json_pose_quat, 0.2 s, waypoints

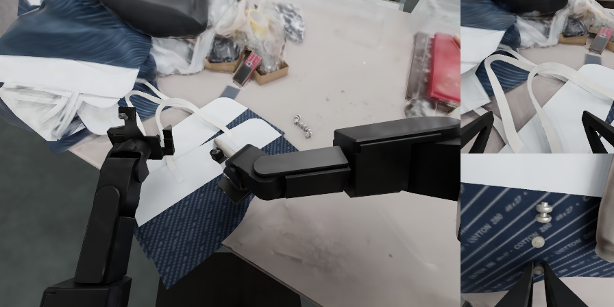R 408 -16 21, 1 0 -100, 68 -74 1, 12. L 550 225 111, 93 -2 -37, -2 -100 1, 99. Base. Camera 217 24 553, 51 -2 -86, 0 -100 3
{"right": {"position": [0.408, -0.016, 0.021], "rotation": [0.003, 0.932, 0.363, 0.004], "gripper": 0.012}, "left": {"position": [0.550, 0.225, 0.111], "rotation": [0.007, 0.826, -0.005, 0.563], "gripper": 0.099}, "base": [0.000, 0.000, 0.000]}

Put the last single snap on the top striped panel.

{"right": {"position": [0.407, -0.014, 0.020], "rotation": [0.001, 0.931, 0.365, 0.003], "gripper": 0.034}, "left": {"rotation": [0.008, 0.825, -0.006, 0.564]}, "base": [0.000, 0.000, -0.001]}
